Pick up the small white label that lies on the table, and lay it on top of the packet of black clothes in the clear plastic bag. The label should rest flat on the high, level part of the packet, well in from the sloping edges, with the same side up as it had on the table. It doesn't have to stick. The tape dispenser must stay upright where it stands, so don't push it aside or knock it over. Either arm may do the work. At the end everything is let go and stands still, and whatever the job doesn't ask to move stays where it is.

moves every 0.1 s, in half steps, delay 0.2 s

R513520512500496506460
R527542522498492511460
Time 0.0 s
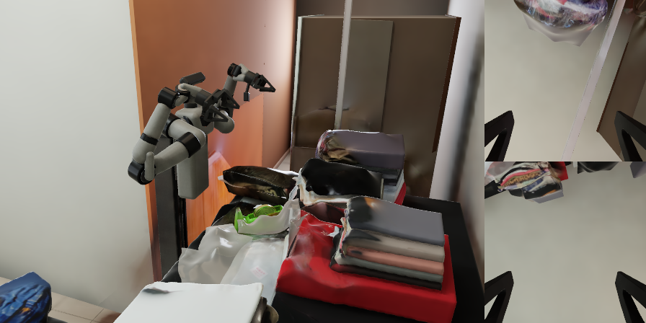C520 R495593630587538470543469585089e411643618 L538593749587539471519529594089e473638815

R537560534497488516474
R535562532496488518494e477482502
R533560533496488518500e473474503
R519540519498492513500
R517542519500492511500
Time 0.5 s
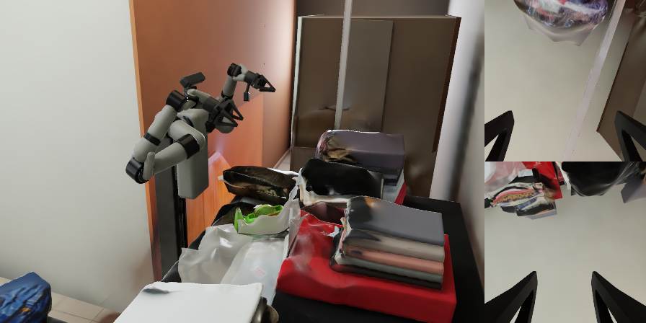C520 R501603637585547477538475589047e409642618 L538593749587539471519529594089e473638815

R523554530498490513500
R527568535496488518500e490476497
R515538520498492511500e489476500
R514542521500492511500
R518552528498492513500
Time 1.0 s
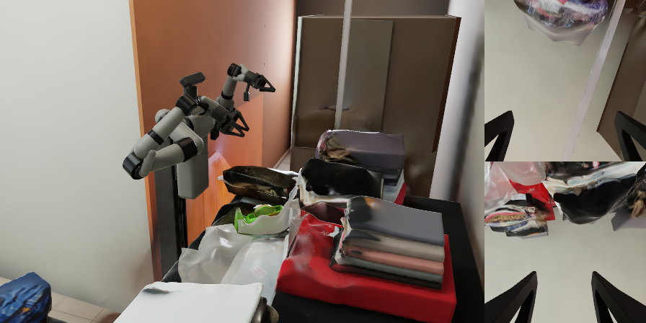C520 R506615643581556483533481592047e407638618 L538593749587539471519529594089e473638815

R521568537496488518500
R512542523498492511500
R510540522500492511500
R512554530498490513500
R513568538496488518500
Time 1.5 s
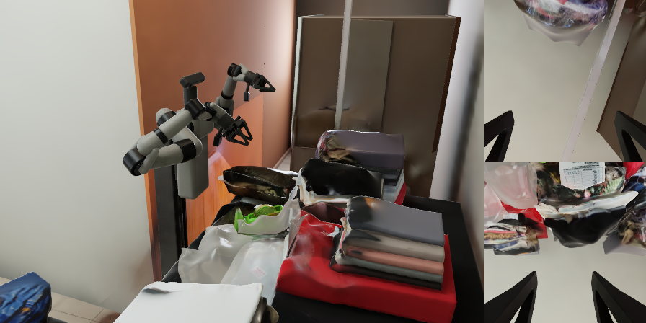C520 R510626649576564487528485595047e408634616 L538593749587539471519529594089e473638815

R508544523498492511500
R506544523498492511500
R508554529498490513500
R509570537498486518500
R505542521497492510500
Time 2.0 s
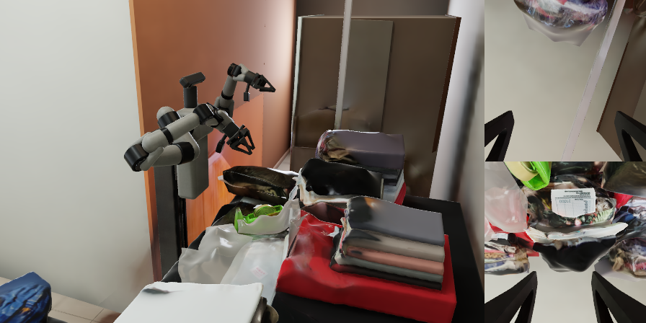C520 R513638656569572492522490597047e410629615 L538593749587539471519529594089e473638815

R504544522499492509500
R505556528498490511500
R502572535498486518500
R500542523498490511500
R498546520500492511500
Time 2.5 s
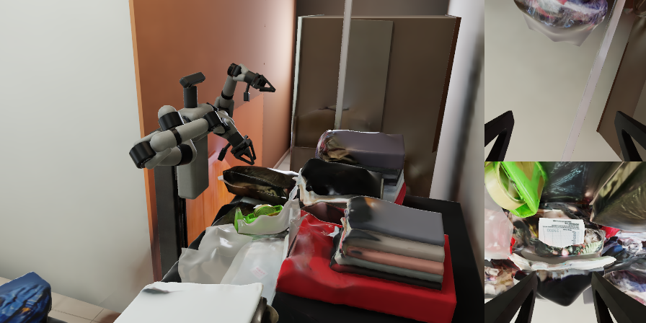C520 R514652663562579496514494599047e416626613 L538593749587539471519529594089e473638815

R500560523498490513500
R499574532498486520500
R499544522498492511500
R500542517499492509500
R500558517498490513500
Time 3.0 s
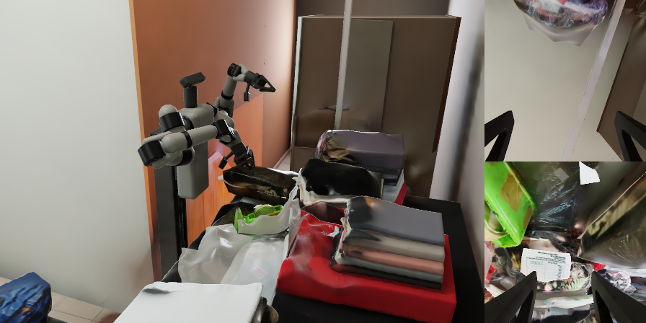C520 R514665669552586500506497600047e424624611 L538593749587539471519529594089e473638815

R495574527498486518500
R498542518499492509500
R496542514499492509500
R495560515498490513500
R491568518497488516500
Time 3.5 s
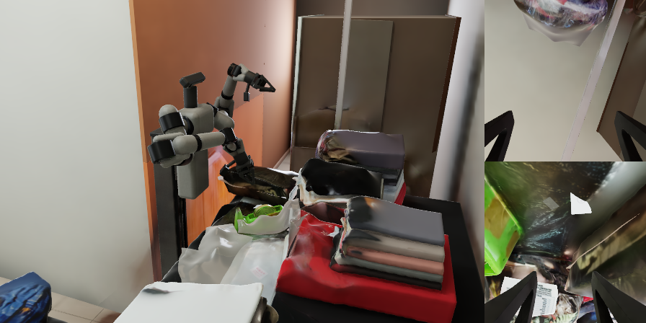C520 R514678673543590502499499600047e433622611 L538593749587539471519529594089e473638815

R498542511499492509500e540474501
R498534507e526486501
R502528506497496499500
R494534508
R494532506
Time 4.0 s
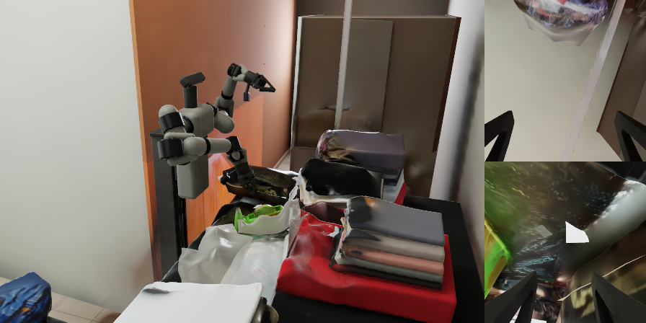C520 R513690675536593503494500600047e440620610 L538593749587539471519529594089e473638815

R493524505
R494520506501498502500
R494518506
R493516505
R493516505
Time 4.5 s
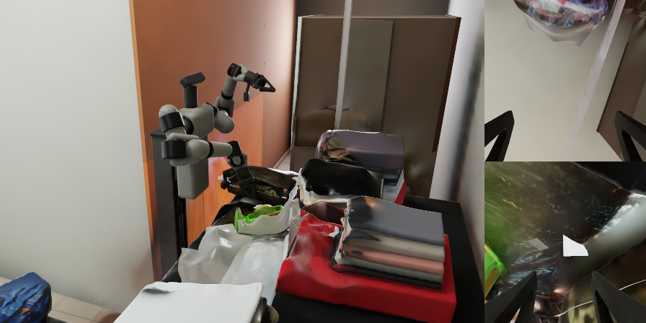C520 R513696676534594503493499600047e443620611 L538593749587539471519529594089e473638815

R493516505
R493514505
R493510505
R493506505
R493504505
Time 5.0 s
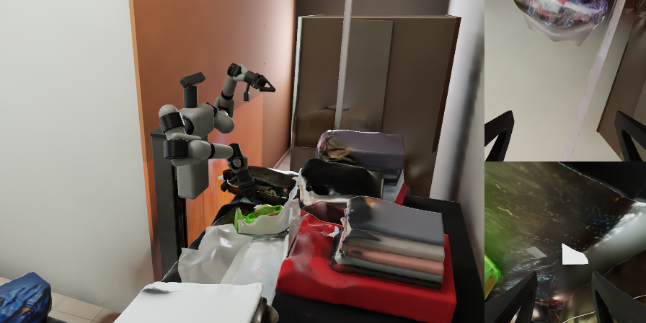C520 R513698676533594503492499600047e445620611 L538593749587539471519529594089e473638815

R493504505
R495504504
R496502501
R496502501
R496502501
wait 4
R501504502500500500500
R504508505
R502510506
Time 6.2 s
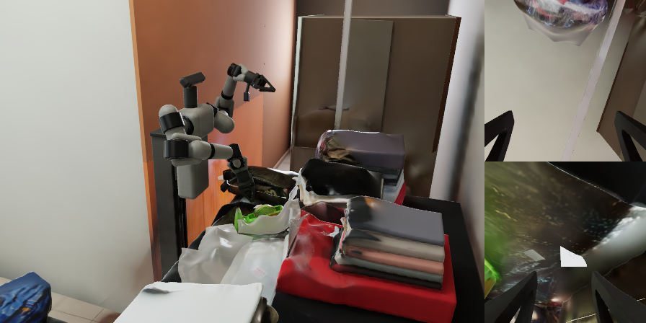C520 R513699676533594504492499600047e445620611 L538593749587539471519529594089e473638815

R503510503
R503510503
R503508503
R505508502
R505508502
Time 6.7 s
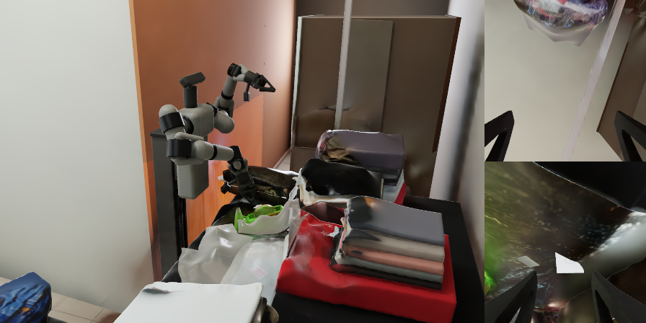C520 R513702678533594504492499600047e448620611 L538593749587539471519529594089e473638815

R503508503499500498500
R505508502
R505510502
R501510502
R503510501
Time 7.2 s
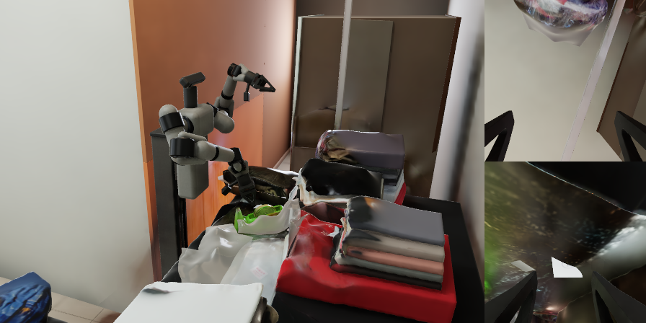C520 R514704679534594503492499600047e450619612 L538593749587539471519529594089e473638815

R503512501
R503510501
R504508499
R504510499
R502510499
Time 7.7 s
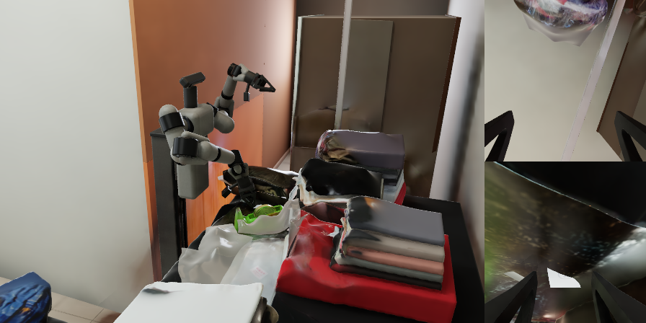C520 R514707679534594504491499600047e452619613 L538593749587539471519529594089e473638815

R504508499
R504506499
R504506499
R500500500
hold
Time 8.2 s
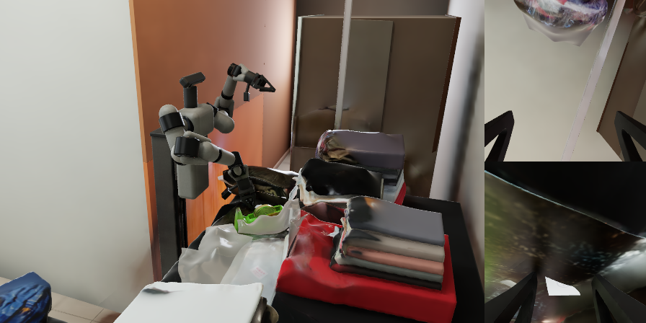C520 R513709679534594504491499600048e454619613 L538593749587539471519529594089e473638815

R499498498
hold
R499496498
R497494499
R497496497
R499496496
R499498496
R499498496
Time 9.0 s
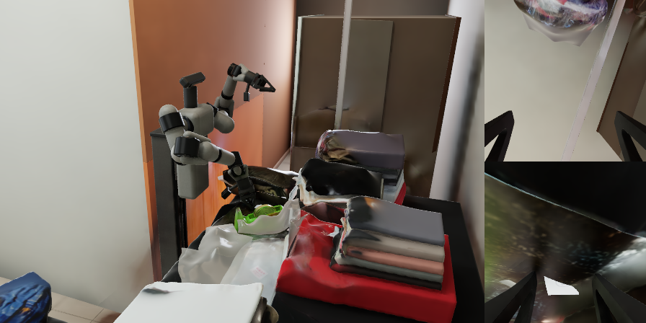C520 R513709680533594504491499600048e454619613 L538593749587539471519529594089e473638815

R499498496498500501495
R501498497500500500495
R501500497500500500495
R501500497500500500495
R500500500500500500495
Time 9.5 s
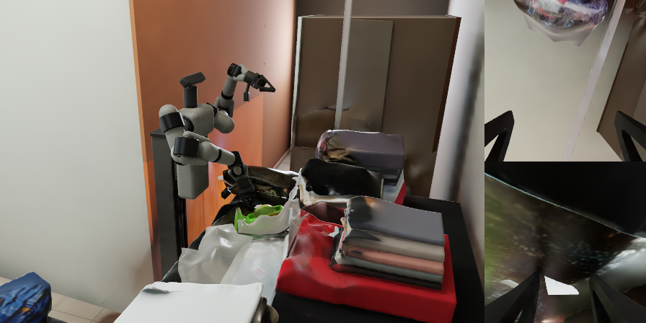C520 R513709680533594504491499600043e453619613 L538593749587539471519529594089e473638815

R500500500500500500495
R500500500500500500495
R502500499500500500495
R500500500500500500495
R500500500500500500495
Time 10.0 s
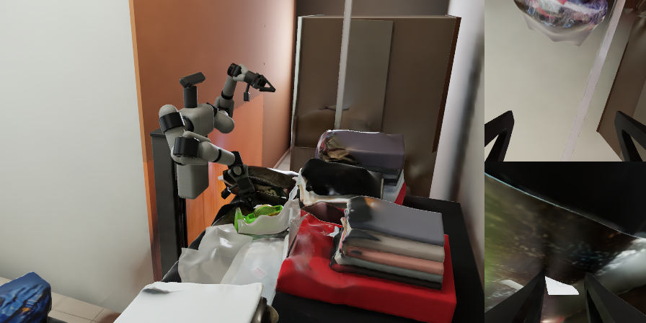C520 R513709680533594504491499600033e453619613 L538593749587539471519529594089e473638815

R500500500500500500495
R500500500500500500495
R500500500500500500495
R500500500500500500495
R500500500500500500495
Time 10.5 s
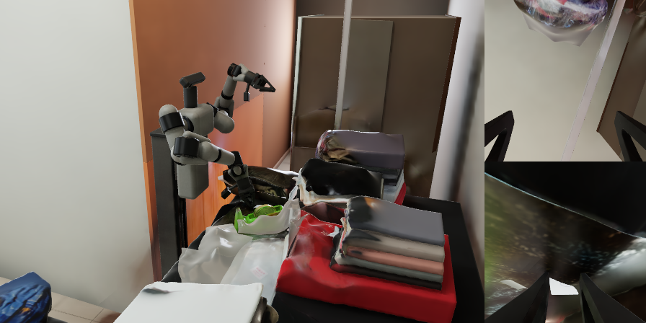C520 R513708679533594504491499600025e453619613 L538593749587539471519529594089e473638815

R500500500500500500495
R500500500500500500495
R500500500500500500495
R500500500500500500495
R500500500500500500495
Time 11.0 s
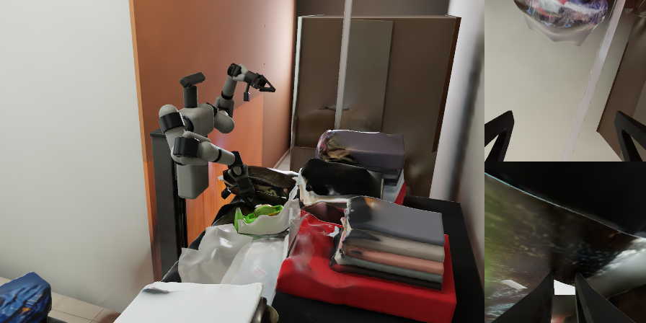C520 R513708679533594504491499600017e453619613 L538593749587539471519529594089e473638815

R500500500500500500495
R500500500500500500495
R500500500500500500495
R500500500500500500495
hold
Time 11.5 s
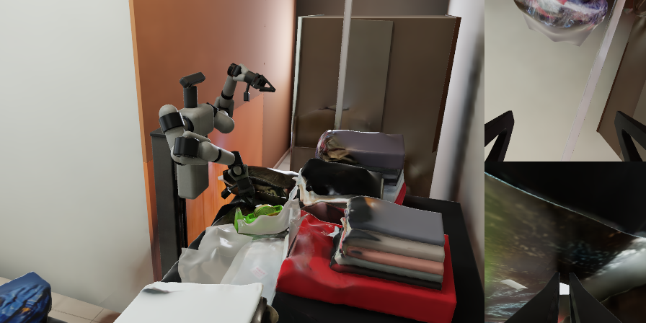C520 R513708680533594504491499600006e453619613 L538593749587539471519529594089e473638815

hold
hold
hold
hold
hold
hold
R502502499
R500500500
R500500500
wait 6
R500496500
R500492500
R499494503499500498540
R498496505497502497540
R498498505497502499536
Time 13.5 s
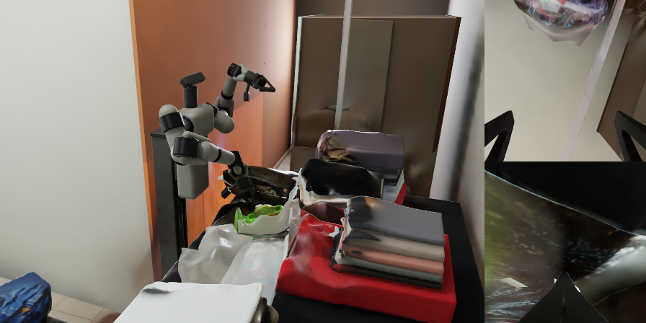C520 R513708680533594505491498600006e453619613 L538593749587539471519529594089e473638815

R498498507499502496516
R499498504501502496506
hold
hold
hold
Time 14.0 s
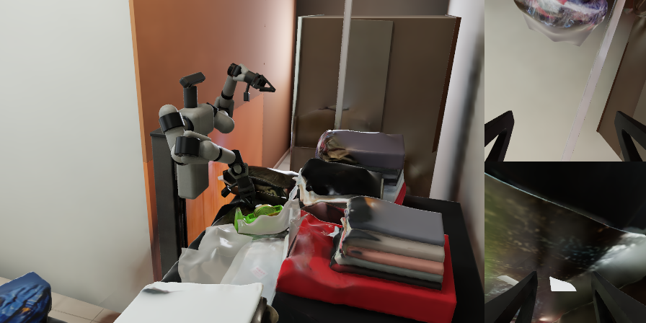C520 R513707681532595504491499600047e454619613 L538593749587539471519529594089e473638815

R502502499499500498500
R502506499501500496500
R500508500
R498508501
R499506503
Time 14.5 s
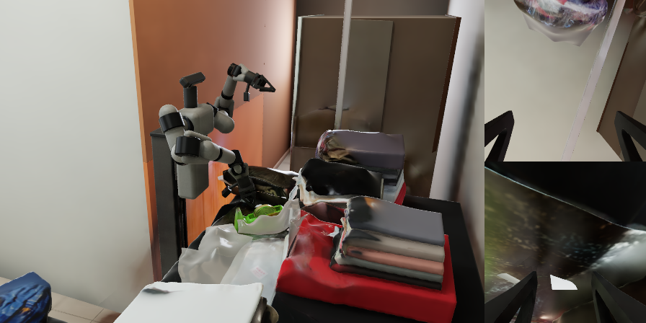C520 R514708681534594503492500600047e455618613 L538593749587539471519529594089e473638815

R497506503
R497504503
R498504501
hold
R499502503
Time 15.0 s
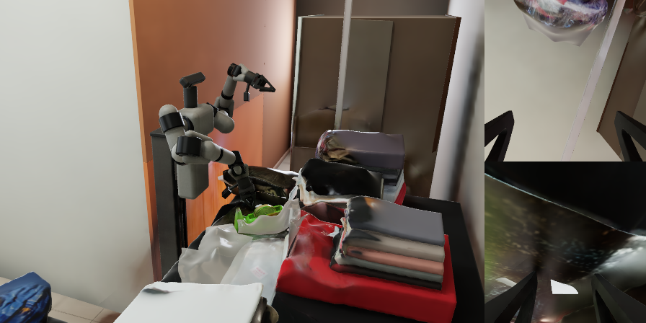C520 R514709680534594502492501600047e455618613 L538593749587539471519529594089e473638815

R497502503
hold
R499502503
hold
R500500500500500500500
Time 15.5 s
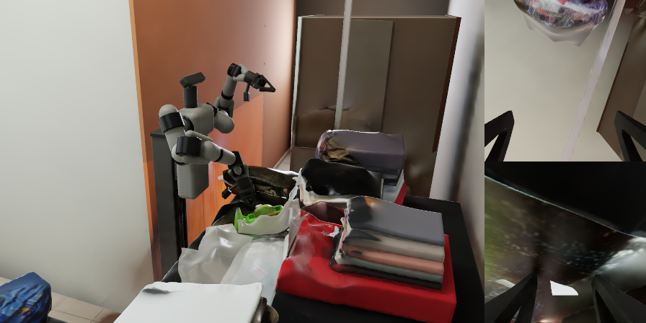C520 R514709680534594503492500600047e455618613 L538593749587539471519529594089e473638815

hold
R499498498
R497498499
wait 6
R499500498
R500502500
hold
R502502499499502498495
R502502499499502498495
R503502501499500498495
R501502502499500498495
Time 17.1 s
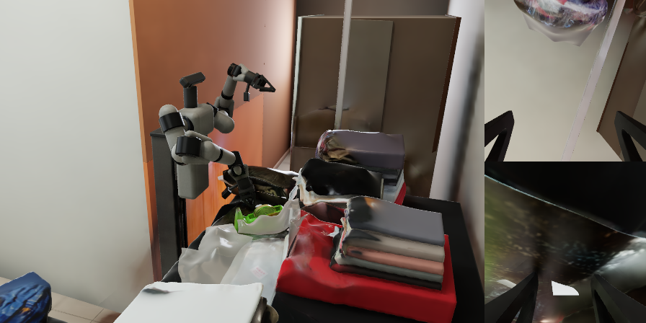C520 R514709680534594503492500600044e455619613 L538593749587539471519529594089e473638815

R500502500499500498495
R500502500499500498495
R500502500499502498495
R500502500500502500495
R499502498500500500495
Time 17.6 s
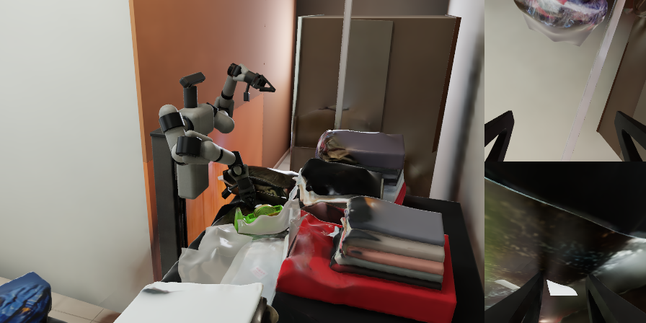C520 R514709681534594503492500600035e455618613 L538593749587539471519529594089e473638815

R499502498500500500495
R497502499500500500495
R497502499500500500495
R497502499500500500509
R499500498
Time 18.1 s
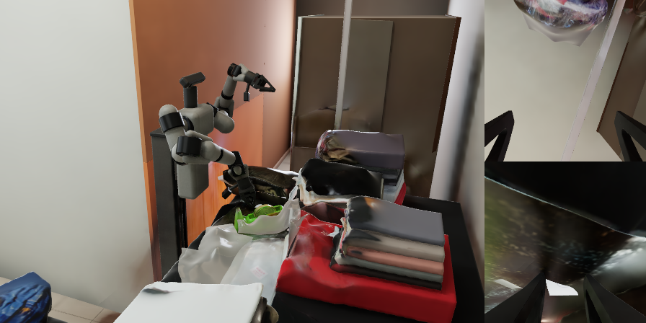C520 R514709681534594503492500600033e455618613 L538593749587539471519529594089e473638815

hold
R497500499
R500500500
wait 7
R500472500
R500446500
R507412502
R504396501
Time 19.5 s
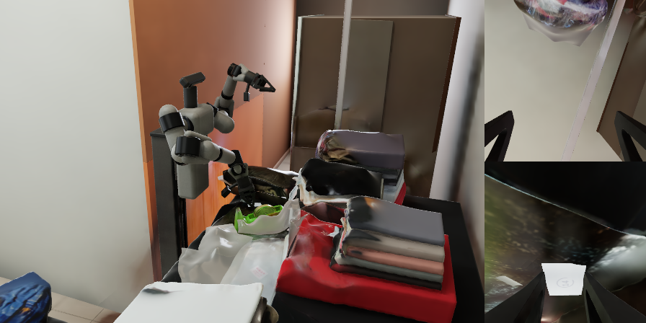C520 R513706681533594503491500600032e454618613 L538593749587539471519529594089e473638815

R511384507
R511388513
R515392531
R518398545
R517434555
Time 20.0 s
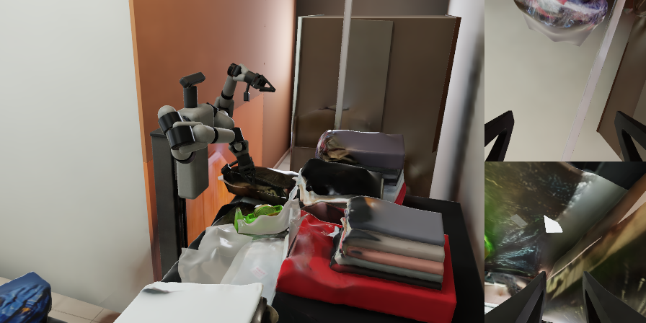C520 R513680685532595504492498600032e450609614 L538593749587539471519529594089e473638815

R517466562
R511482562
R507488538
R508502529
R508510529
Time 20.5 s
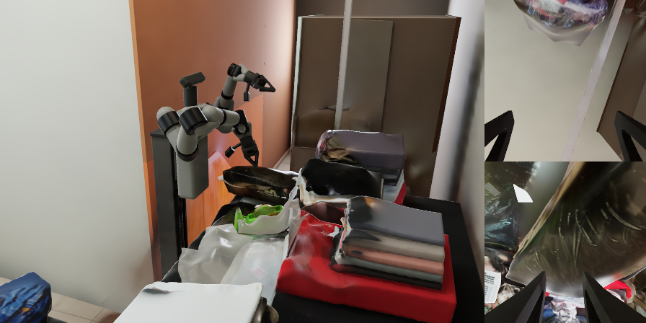C520 R517668699533594504491499600032e460597622 L538593749587539471519529594089e473638815

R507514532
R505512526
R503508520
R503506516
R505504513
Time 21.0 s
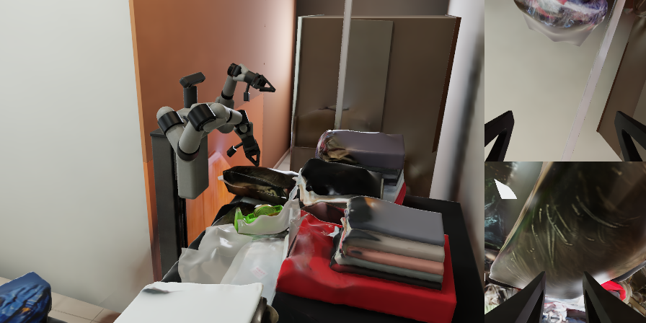C520 R518670705533594503491500600032e467595626 L538593749587539471519529594089e473638815

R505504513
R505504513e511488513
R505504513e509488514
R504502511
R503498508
